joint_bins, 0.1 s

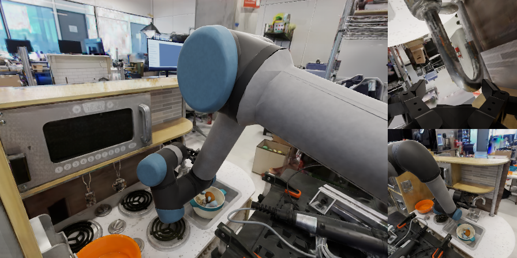R joints -182 -17 84 -224 -153 224, 697 -106 237, 39 -90 -18, 87 30 38, 85. Camera 234 393 572, 61 -70 -37, -74 -67 5

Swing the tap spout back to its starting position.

127 128 130 117 136 115 255
